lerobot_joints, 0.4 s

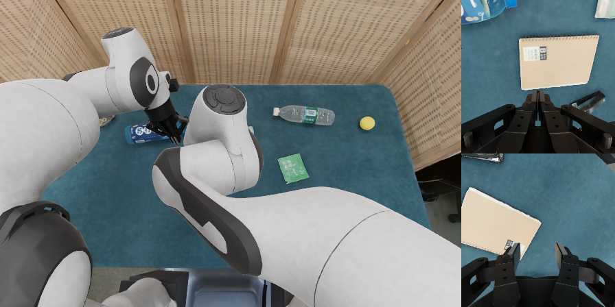R joints 20 -4 21 -137 24 139 128, 368 120 236, -4 28 -96, -51 82 26, 44. L joints -14 7 13 -126 -16 115 -38, 472 191 191, -28 -21 -94, 6 -98 21, 1. Camera 157 8 879, 37 2 -93, 6 -100 0
{"right_j1.pos": 19.8, "right_j2.pos": -4.3, "right_j3.pos": 20.9, "right_j4.pos": -136.8, "right_j5.pos": 23.9, "right_j6.pos": 139.1, "right_j7.pos": 127.7, "right_grip.pos": 52, "left_j1.pos": -14.3, "left_j2.pos": 7.0, "left_j3.pos": 13.1, "left_j4.pos": -125.6, "left_j5.pos": -16.0, "left_j6.pos": 115.4, "left_j7.pos": -38.4, "left_grip.pos": 2}

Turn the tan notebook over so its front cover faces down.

{"right_j1.pos": 17.5, "right_j2.pos": -1.3, "right_j3.pos": 18.4, "right_j4.pos": -141.6, "right_j5.pos": 23.9, "right_j6.pos": 143.8, "right_j7.pos": 119.9, "right_grip.pos": 52, "left_j1.pos": -10.8, "left_j2.pos": 2.5, "left_j3.pos": 14.8, "left_j4.pos": -140.1, "left_j5.pos": -31.4, "left_j6.pos": 126.8, "left_j7.pos": -20.0, "left_grip.pos": 0}
